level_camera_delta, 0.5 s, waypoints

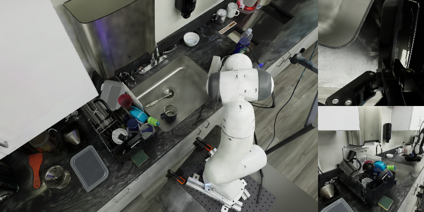R 438 1150 819, 28 87 41, 29 -48 83, 9. Camera 1251, 0 89 45, 100 1 0

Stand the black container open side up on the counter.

R509536511515518498491
